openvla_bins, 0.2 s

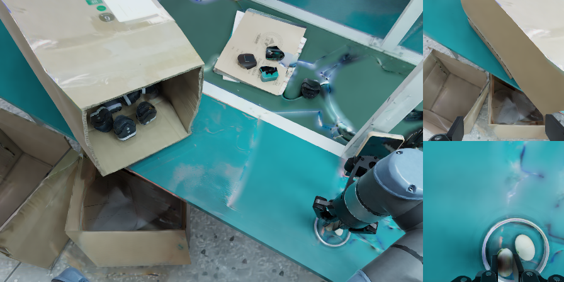R 273 188 723, -3 47 88, 91 39 -17, 20. L -401 -64 404, -7 -1 100, 100 -3 7, 88. Camera 756, 3 -47 -88

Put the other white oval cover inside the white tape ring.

128 129 130 128 128 128 1 128 128 128 128 128 128 255
